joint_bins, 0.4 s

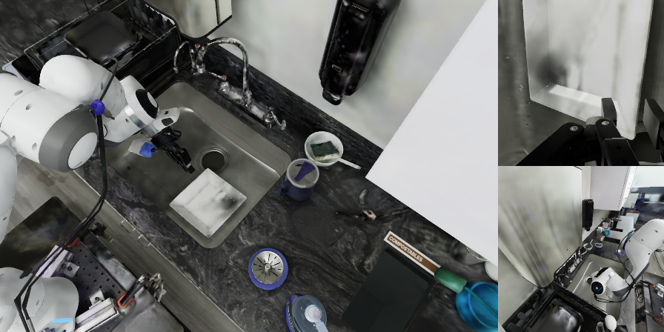R joints 1 45 18 -111 -63 120 63, 531 49 79, 0 -64 -77, -2 77 -64, 29. Camera 266 -452 1102, 35 31 -88, 66 -75 0

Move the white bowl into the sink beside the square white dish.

93 102 126 119 118 168 67 63
